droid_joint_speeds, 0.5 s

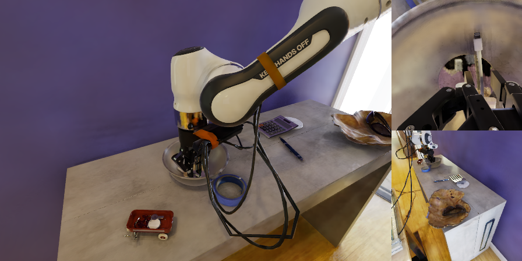R joints 39 64 10 -65 -11 128 40, 525 544 27, -2 0 -100, -19 98 0, 28. Camera 143 754 443, 74 -42 -53, -51 -86 -3

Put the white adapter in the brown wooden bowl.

[0.00, 0.01, 0.00, 0.00, 0.00, 0.01, 0.00, 0.67]
